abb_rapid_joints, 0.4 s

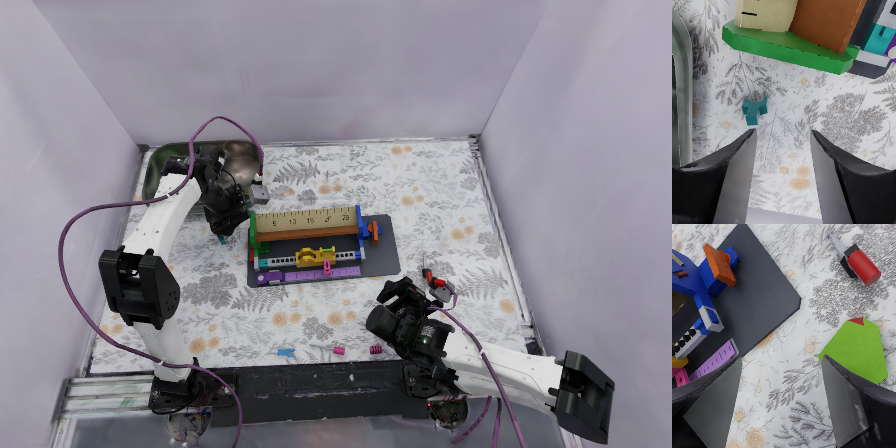R joints 61 51 21 -33 60 92, 204 -207 88, 87 -23 -44, -44 -76 -47, 68. L joints -10 113 104 -73 14 62, 383 226 138, 8 -26 -96, -95 -30 0, 44. Camera -81 -27 966, 48 -3 -88, -4 -100 1
T_ROB_R: MoveAbsJ [60.7,51.3,21.0,-32.8,60.0,92.0], vmax, fine, tool0;
T_ROB_R: g_MoveTo 68.2;
T_ROB_L: MoveAbsJ [-10.3,113.1,104.0,-73.4,14.1,61.6], vmax, fine, tool0;
T_ROB_L: g_MoveTo 44.1;

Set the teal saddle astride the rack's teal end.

T_ROB_R: g_MoveTo 68.5;
T_ROB_L: MoveAbsJ [-4.6,116.7,102.7,-68.6,13.9,65.7], vmax, fine, tool0;
T_ROB_L: g_MoveTo 43.5;
